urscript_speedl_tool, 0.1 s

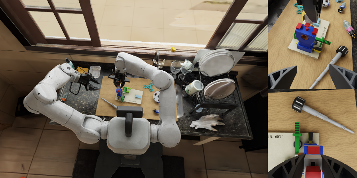R -102 1024 567, -14 96 -26, -98 -9 19, 22. L -255 989 551, 70 71 3, 15 -11 -98, 56. Camera 1209, 1 88 47, 100 -1 0

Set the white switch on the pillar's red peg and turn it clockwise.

speedl(in_tool([0.005, 0.006, 0.018, -0.04, 0.07, -0.01]), a=5) # right
rq_move(255) # right
speedl(in_tool([0.000, 0.000, 0.000, 0.00, 0.00, 0.00]), a=5) # left
rq_move(95) # left
